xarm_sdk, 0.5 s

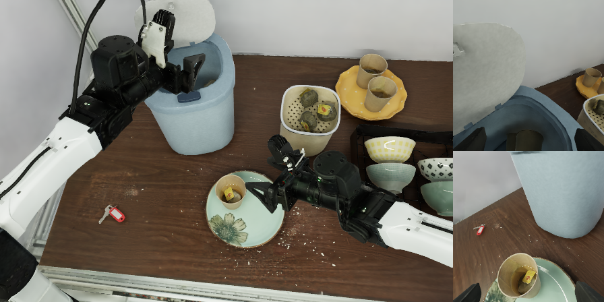R 302 -10 171, 43 82 -38, 80 -54 -27, 85. L 504 151 324, 82 -50 -28, -51 -86 2, 80. Camera -2 7 862, 46 8 -89, 4 -100 -7
right.set_servo_cartesian([301.6, -9.7, 171.0, -145.3, -62.2, 24.4])
right.set_gripper_position(765)
left.set_servo_cartesian([504.3, 151.4, 323.6, 175.9, -74.0, -26.8])
left.set_gripper_position(721)

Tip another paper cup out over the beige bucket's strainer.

right.set_servo_cartesian([255.5, -4.6, 96.2, -179.4, -66.6, 56.2])
right.set_gripper_position(766)
left.set_servo_cartesian([504.4, 155.4, 320.9, 179.1, -72.4, -29.8])
left.set_gripper_position(731)
